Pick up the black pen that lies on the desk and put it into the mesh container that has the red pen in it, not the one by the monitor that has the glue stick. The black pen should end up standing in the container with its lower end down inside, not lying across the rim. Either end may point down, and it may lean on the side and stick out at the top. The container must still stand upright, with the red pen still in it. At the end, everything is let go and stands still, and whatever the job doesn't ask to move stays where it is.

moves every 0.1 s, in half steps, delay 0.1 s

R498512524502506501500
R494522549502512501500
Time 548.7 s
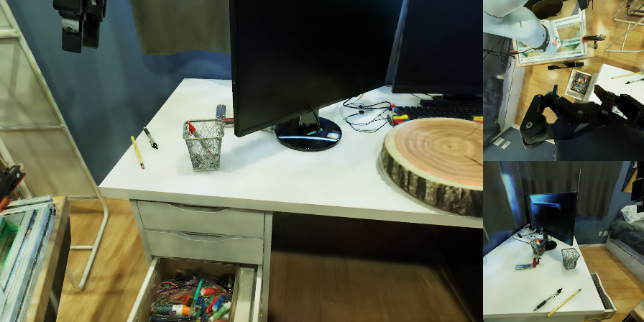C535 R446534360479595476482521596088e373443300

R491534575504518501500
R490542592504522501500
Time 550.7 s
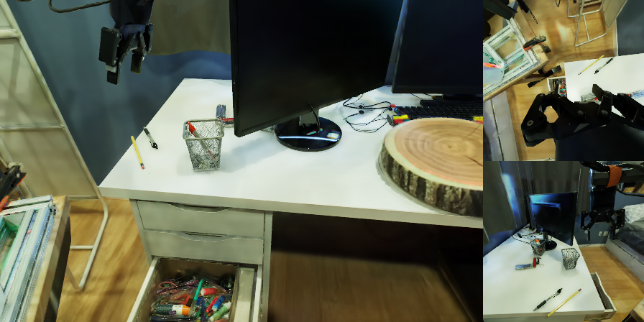C535 R440561409472596497525510596082e407438321

R495540567505526507500
R496546572505528504500
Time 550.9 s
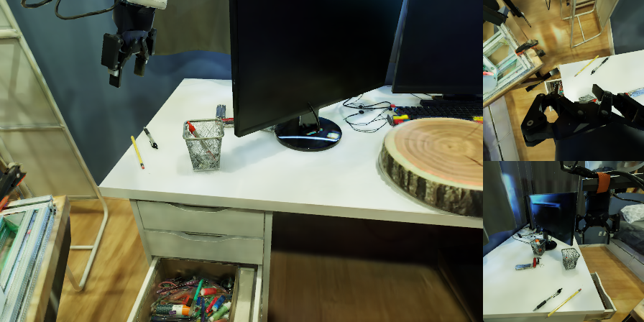C535 R439565414470596500531509595082e412439323

R496552582506532502500
R494542562503524503500
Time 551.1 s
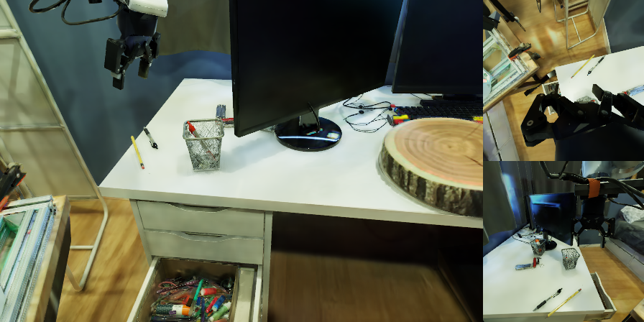C535 R439568419470595504537508593082e416440325

R491546562505524504495
R495552567506528502495
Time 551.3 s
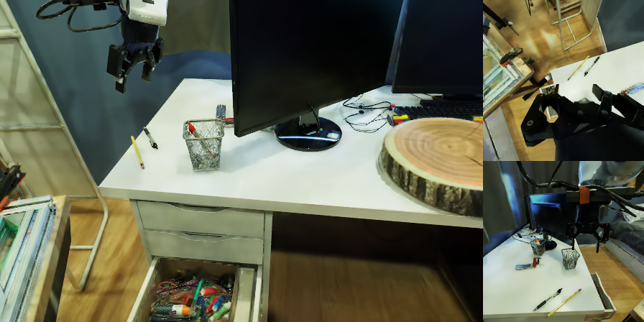C535 R439571423469595507543507590082e421442328

R495558573506532502500
R492568573506536502500
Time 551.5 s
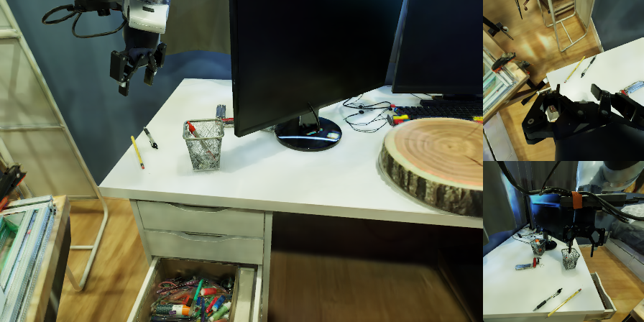C535 R438575428470595511548505587077e425444330

R494574575506540502500
R497568564506536502500
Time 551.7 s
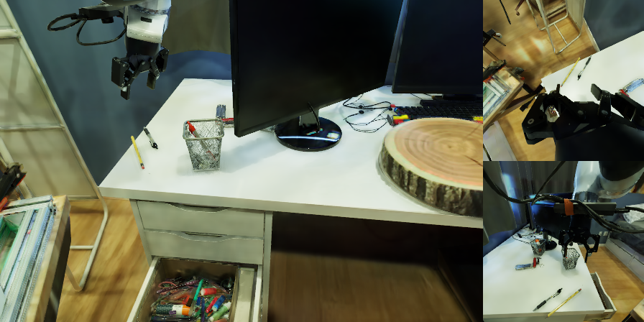C535 R437579433470594516556504583077e429446333

R498572560505538504500
R501576560507542503500
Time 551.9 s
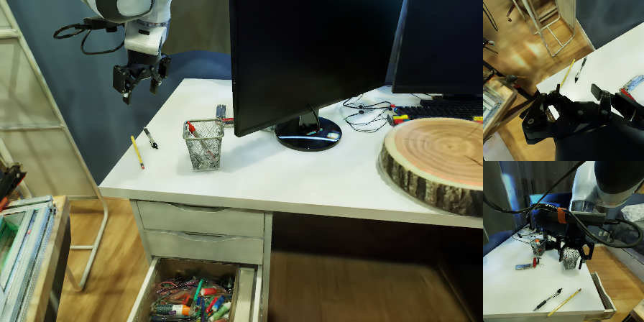C535 R437585437471594520563503577077e433449337

R502562548506536502500
R500566541506536502495
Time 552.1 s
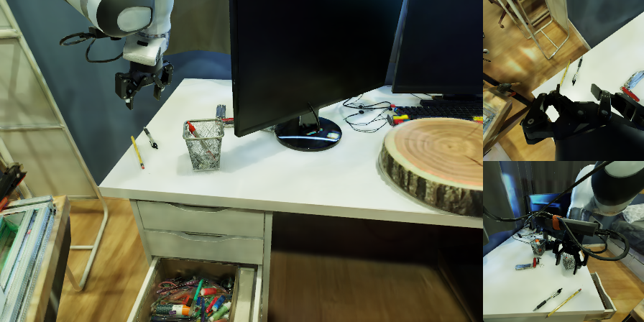C535 R437590441473593525570502571077e436453340

R501562537506536502495
R501558534506536502500
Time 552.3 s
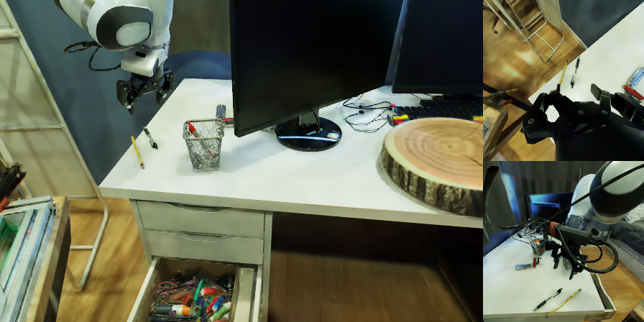C535 R436595444475592528576501566074e439456344

R502552527505530504500
R502546520503524503500
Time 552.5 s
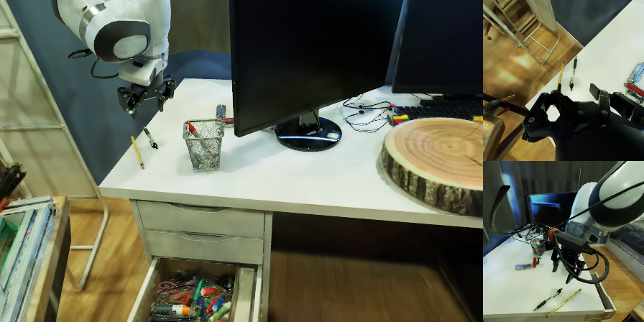C535 R436599446476592532580500559072e440459347

R505538517503520503500
R506530512502518501500
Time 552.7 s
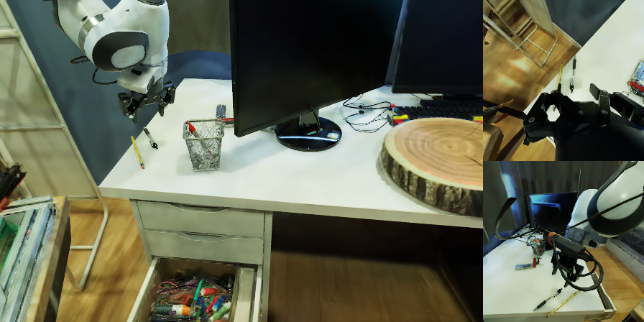C535 R436603447477591534583500556072e442462349

R504524511502516501500
R504520511502514501500
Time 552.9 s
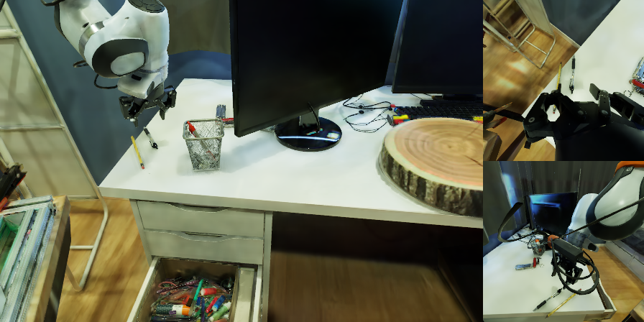C535 R436605447478591535585500553072e443464350

R502520510502512501500
R504520508502512501500
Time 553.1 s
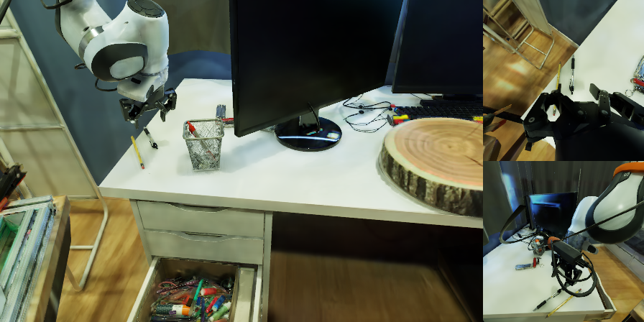C535 R436607448478591536586500551072e444465351

R504518508502512501500
R502512507500510500500
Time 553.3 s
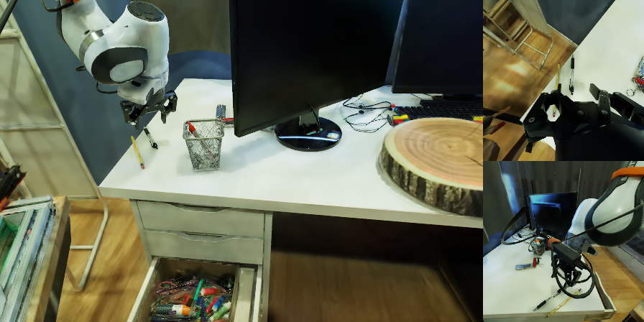C535 R436608448479591536587500550072e445466352

R502506507500508500500
R501500506500508500500
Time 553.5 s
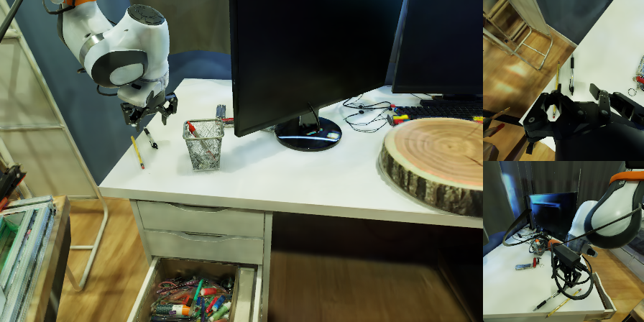C535 R436609448479591537587500549072e445467352

R503498505500506500500
R503498503500506500500
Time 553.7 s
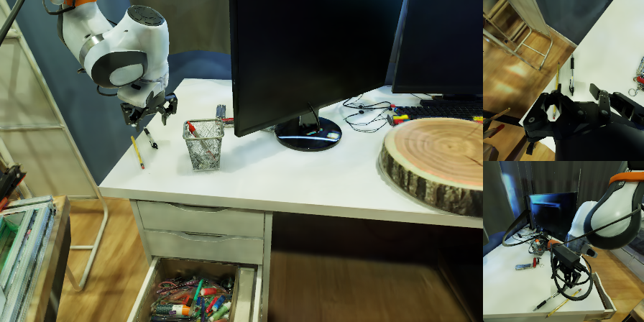C535 R436609448479590537587500549072e445467353

R503498503500506500500
hold
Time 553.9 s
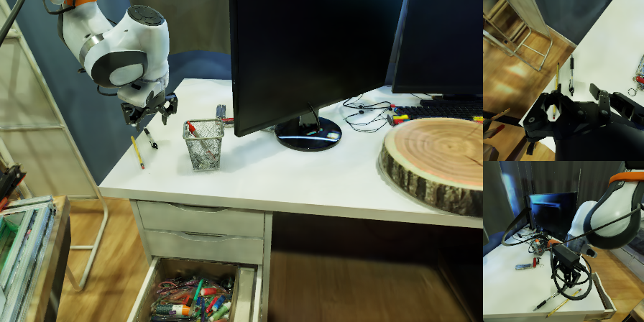C535 R436609448479590537588500548072e445467353

hold
hold
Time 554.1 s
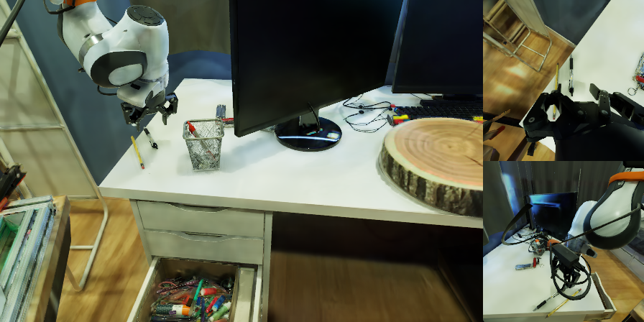C535 R436609449480590538588500547072e445467353

hold
hold
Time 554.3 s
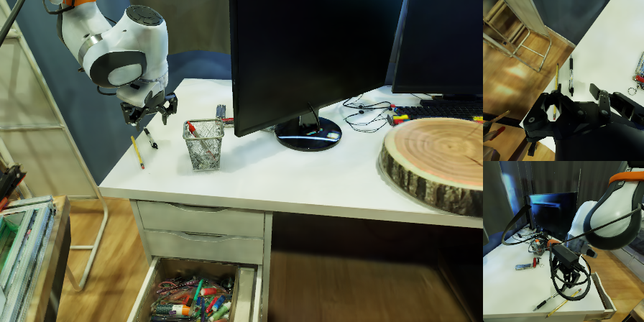C535 R436609449480590538589500546072e445467353

hold
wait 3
R499512494500500500462
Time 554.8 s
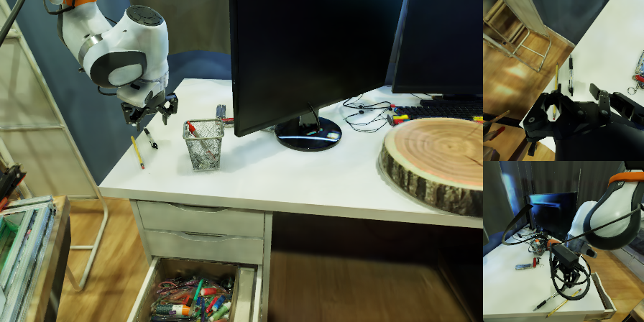C535 R437609449480590538589500546072e445467353

R498526490500498500462
R498542490500498500464
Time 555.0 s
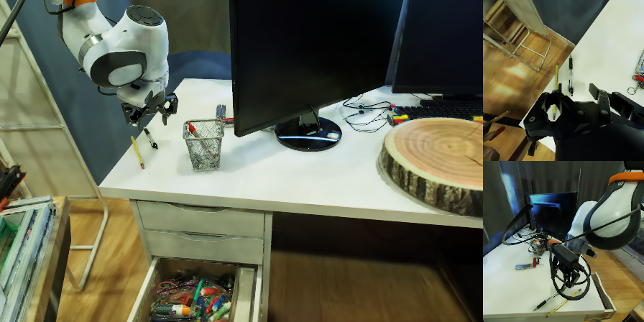C535 R437610449480590538589500546065e445468353

R496552489500498500474
R496552492501496498483
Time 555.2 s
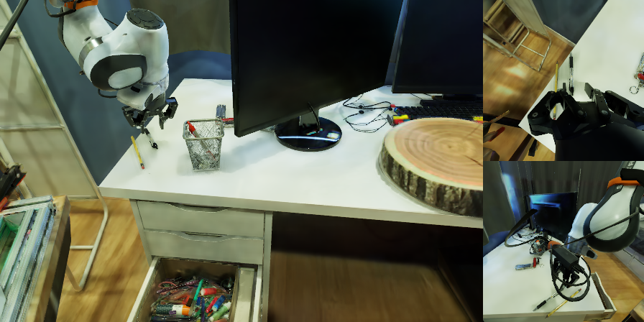C535 R437612448480591537589501545046e446469354

R497546497501496498492
R497540503501494498500
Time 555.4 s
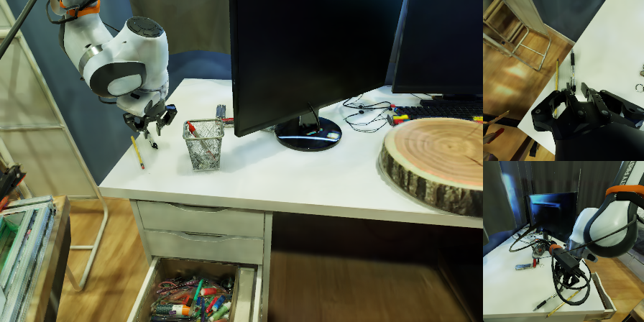C535 R436615447480591537590501545034e447471355

R499534507501494498500
R501526508503494497500
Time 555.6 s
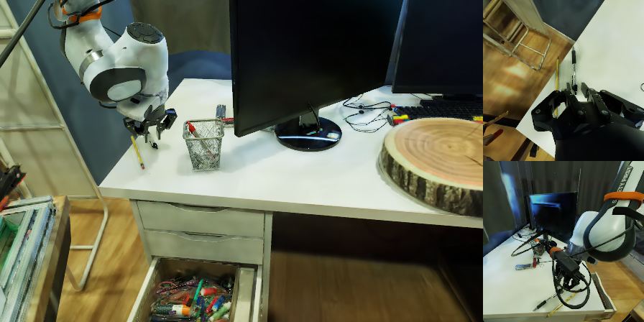C535 R436618446480591537590502544034e448473356

R502524507504494498500
R501526506504494498500
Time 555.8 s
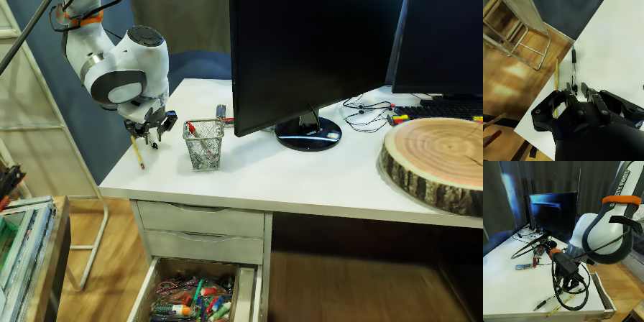C535 R436619447481591537590501544034e448474357

R500522503503492500500
R500520503503492500500
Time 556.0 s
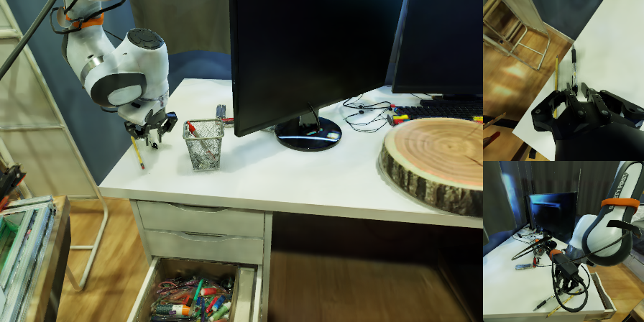C535 R436620447481591537590501544034e448475357

R502520504501492498500
R502516504501494498500
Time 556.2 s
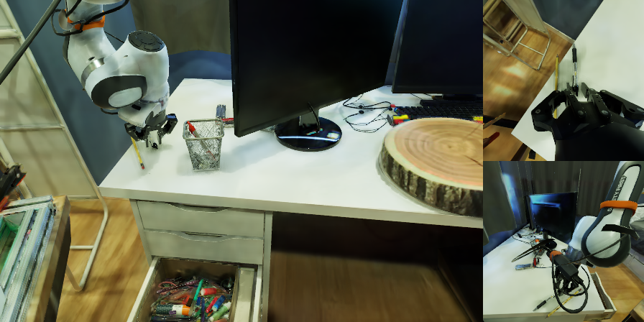C535 R436621447480591537590501544034e449476358

R502512504503494497500
R499510504504494498500
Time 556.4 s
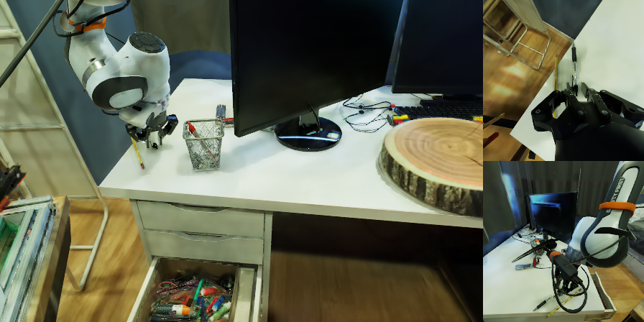C535 R436622447481591537590501544034e449476358

R499508504503494500500
R497508503503492500500
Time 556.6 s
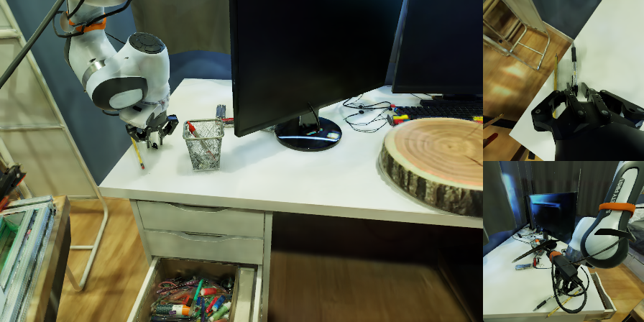C535 R436622447481591537590501544034e449477358

R497508503503492500500
R497506503503494500500
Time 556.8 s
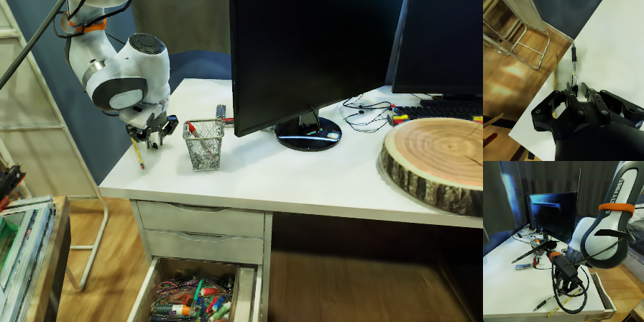C535 R436623447481591537589501545034e449477358

R499504502
hold
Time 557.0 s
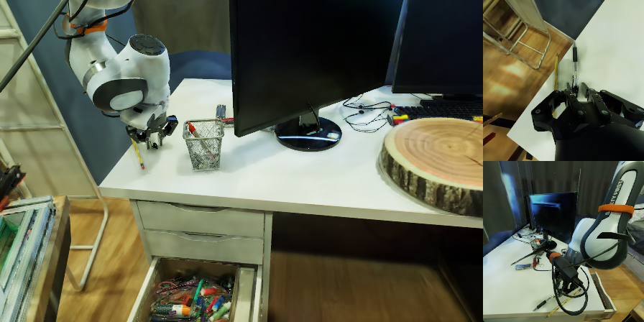C535 R436623447481591537589500546034e449478358

hold
hold
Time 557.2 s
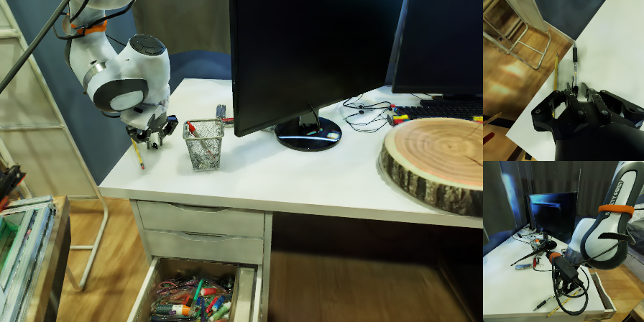C535 R436623447480591537588500547034e449478358

hold
hold
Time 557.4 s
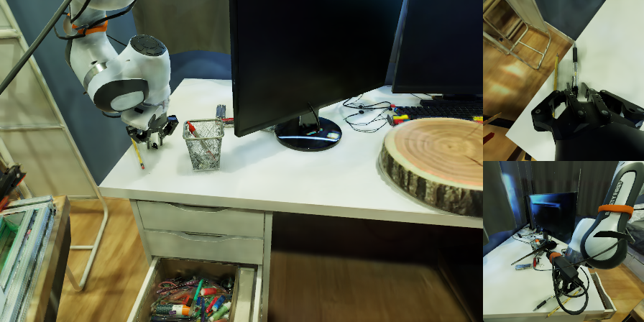C535 R436623447480591538588500547034e450478358

hold
hold
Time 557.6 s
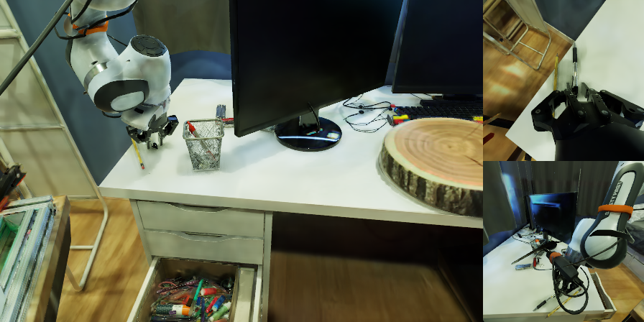C535 R436623447480590538588500547034e450478358

hold
R500502497498500499467
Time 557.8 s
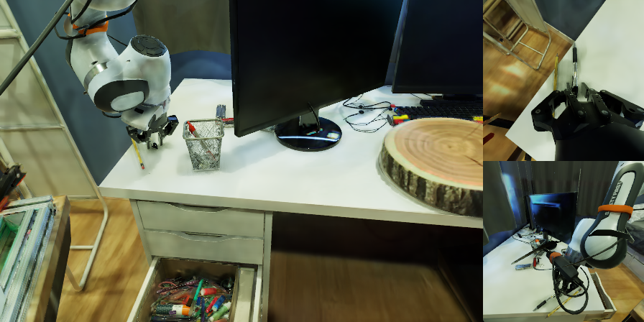C535 R436623447480590538588500547034e450478358

R500502497498500499467
R500502497498500499469
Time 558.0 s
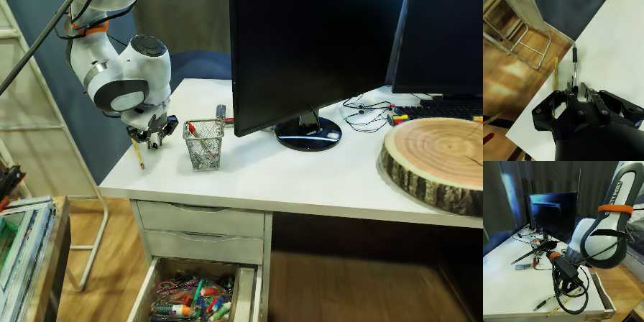C535 R436623447480590538588500547026e450478358

R501502496498500499478
R501502496498500499486
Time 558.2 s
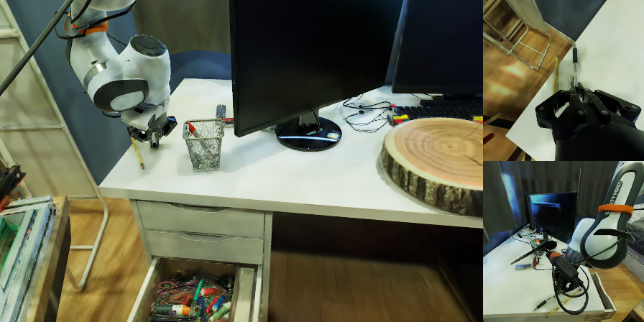C535 R436623448480590538588500547014e450478358

R503502497498500499486
R501502496498500499486
R501502496
R503502497
R501502496
R501502496
R504480495493496492490
R504456495487492484490
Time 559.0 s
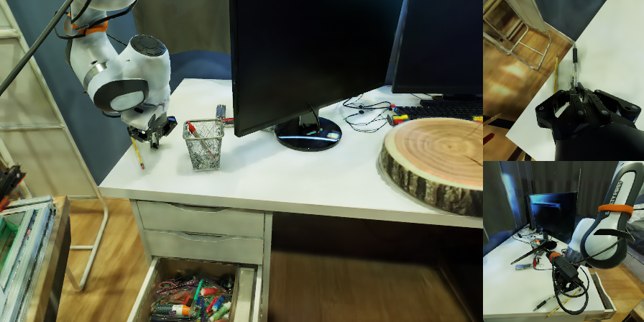C535 R436623448480590538588500547014e450478358

R508420491477486474490
R509384489471484469490
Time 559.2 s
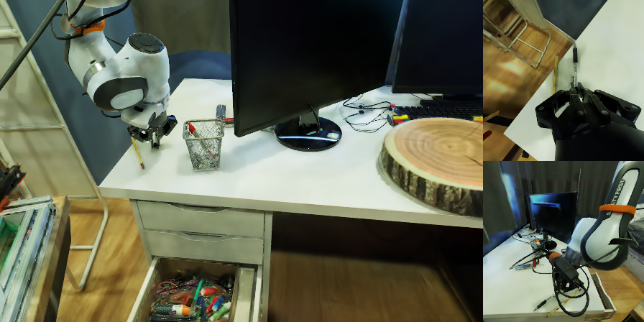C535 R437623447483592535586497550014e445475360

R509350489469484465490
R507332488469484462490
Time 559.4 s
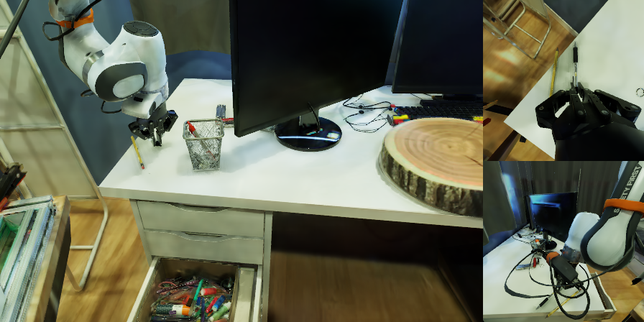C535 R439618446490596527583493556014e433469362

R512336476469486462490
R518352461468486464490
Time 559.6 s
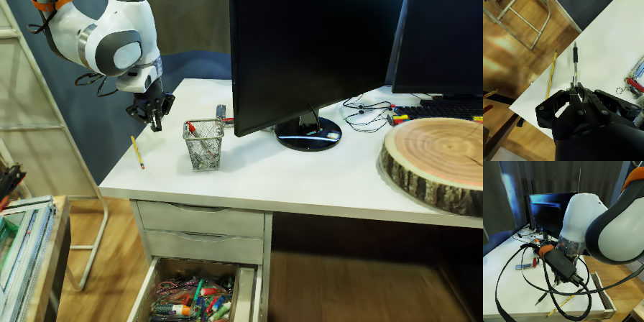C535 R441607448499598519578488561014e420461360

R524370450468488464490
R531380448468488464490
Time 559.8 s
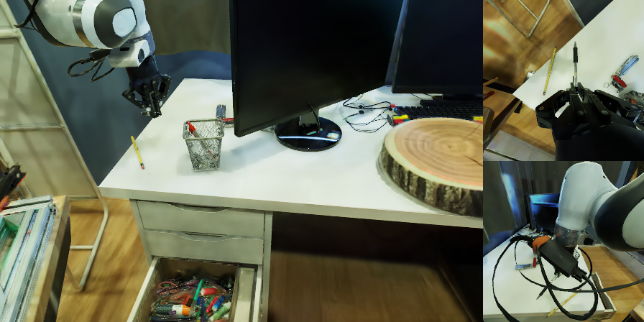C535 R443597446509599512573485567014e412456356

R536388449468486464490
R536390455469486462490
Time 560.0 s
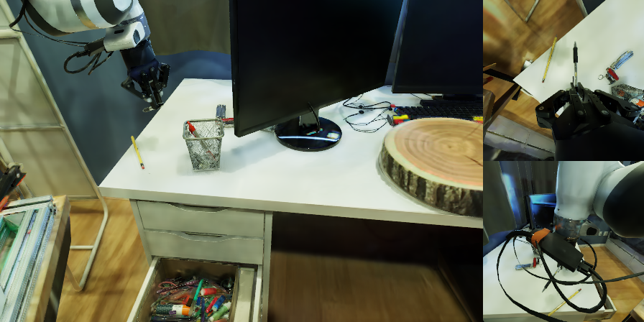C535 R446589443519598504568484572014e409452352

R541396456470486463490
R541400456472486462490
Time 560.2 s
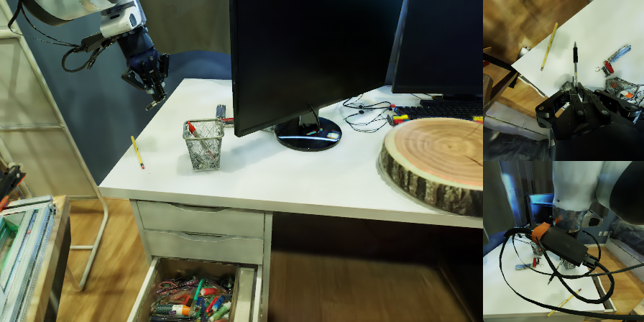C535 R450583440529596497562484577014e407450349

R545406454472484462490
R548412454470484461490
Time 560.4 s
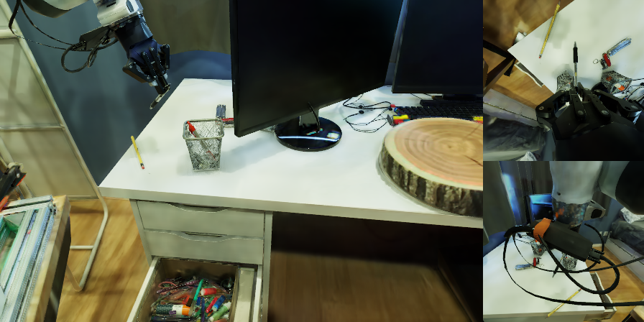C535 R454577437539592492556484581014e406449347

R549420452470484461490
R550426453470484461490
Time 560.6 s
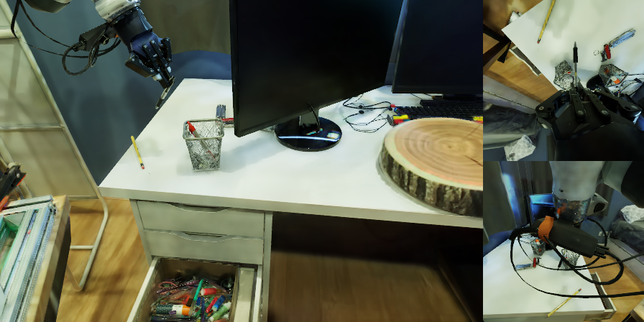C535 R458572433549586487550485585014e405448345

R552434452473484460490
R550440453473484460490
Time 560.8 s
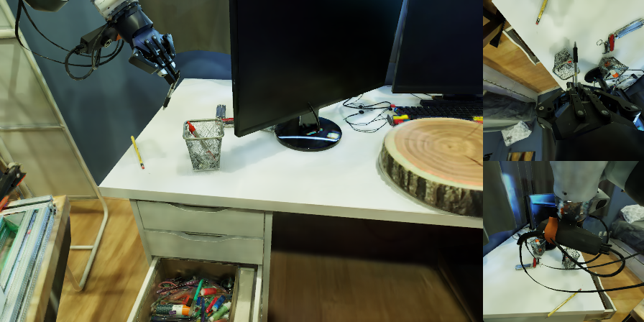C535 R463568430558580483544488589014e405447345

R532454464481490472490
R527464463484490475490
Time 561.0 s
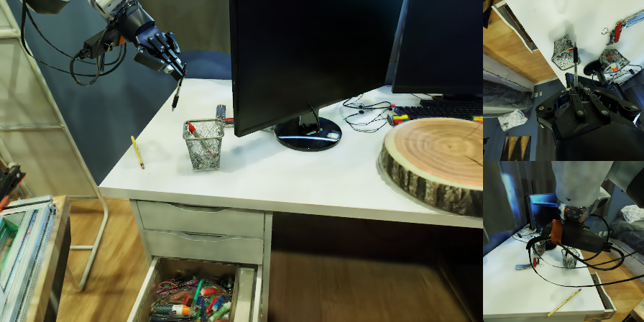C535 R467565428566572480538490592014e404447345

R527470463484490475490
R527474463484490475490
